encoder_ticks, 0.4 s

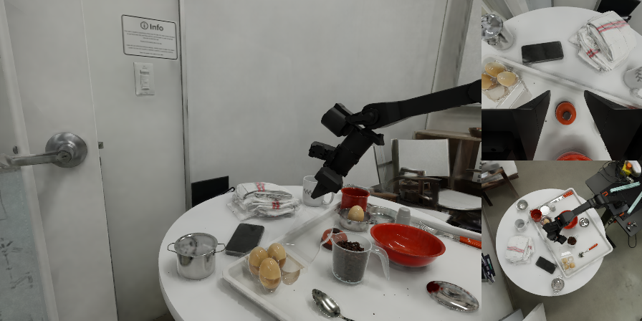R joints 2 142 123 -42 -10 -21, 596 49 155, 49 19 -85, 42 -91 4, 54. Camera 175 659 419, 75 -61 -25, -63 -78 2
2069,3662,3452,1574,1937,1807,54

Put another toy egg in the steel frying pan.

2151,3631,3440,1600,1879,1678,55
